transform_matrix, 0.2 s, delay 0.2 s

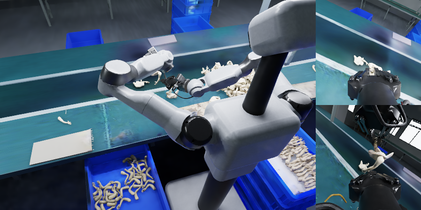R 640 137 152, 82 46 -34, 57 -68 46, 0. L 669 185 227, 73 3 -68, 31 -90 30, 13. Camera -370 440 981, 68 -19 -71, -28 -96 0
right matrix: 0.022 0.573 0.819 0.640 0.571 -0.680 0.461 0.137 0.821 0.457 -0.342 0.152; gripper: 0.000
left matrix: 0.609 0.309 0.730 0.669 0.426 -0.904 0.027 0.185 0.669 0.295 -0.683 0.227; gripper: 0.013

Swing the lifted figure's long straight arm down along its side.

right matrix: 0.019 0.570 0.821 0.630 0.572 -0.680 0.459 0.166 0.820 0.461 -0.339 0.167
left matrix: 0.609 0.309 0.730 0.669 0.426 -0.904 0.027 0.186 0.668 0.295 -0.683 0.227; gripper: 0.000
